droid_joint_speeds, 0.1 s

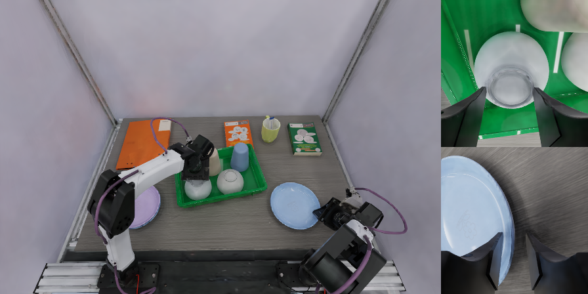R joints -52 68 21 -12 -39 -8, 210 -401 26, 74 9 -67, -32 -83 -46, 28. L joints -36 108 84 -47 -15 -34, 339 86 88, 41 0 -91, 0 -100 -1, 54. Camera -126 -23 882, 62 1 -78, 0 -100 -2

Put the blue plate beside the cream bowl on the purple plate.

[0.01, -0.01, 0.01, 0.01, 0.01, 0.01, 0.68, 0.00, 0.00, 0.01, -0.01, 0.00, 0.00, 0.85]
